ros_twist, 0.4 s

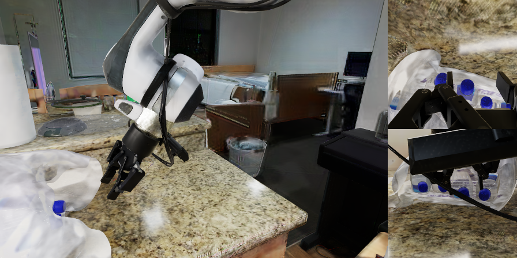R 498 303 85, 20 54 -82, -98 7 -19, 55. Camera -10 422 391, 78 -55 -31, -57 -82 2

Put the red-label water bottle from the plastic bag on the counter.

twist: {linear: {x: 0.014, y: 0.126, z: -0.075}, angular: {x: -0.01, y: 0.00, z: 0.02}}
gripper: {position: 0.047}
